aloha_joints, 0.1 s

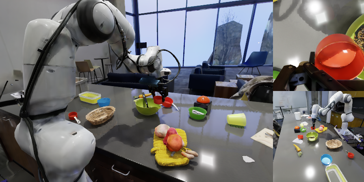R joints 17 13 -7 -113 1 135 10, 627 114 154, 15 0 -99, 0 100 0, 73. Camera -37 -377 504, 65 69 -33, 71 -70 -6
[0.300, 0.225, -0.118, -1.973, 0.009, 2.350, 0.178, 0.83]

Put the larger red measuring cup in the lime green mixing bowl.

[0.325, 0.202, -0.072, -2.013, 0.009, 2.405, 0.091, 0.38]
